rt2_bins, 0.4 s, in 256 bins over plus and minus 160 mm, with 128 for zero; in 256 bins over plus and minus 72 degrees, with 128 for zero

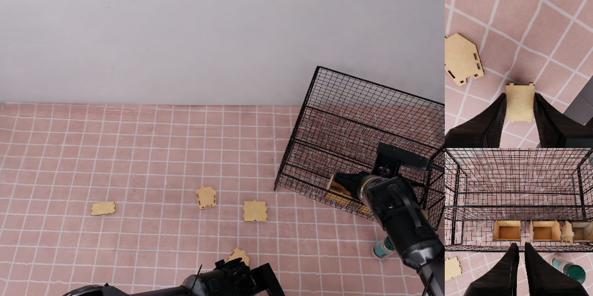R 330 -288 187, 43 -17 -88, -38 -93 0, 9. L 131 -19 30, 0 1 -100, -92 -40 0, 32. Camera 18 8 939, 47 0 -88, 0 -100 1

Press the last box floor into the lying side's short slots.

0 128 128 128 128 128 128 234 128 128 128 128 128 129 202
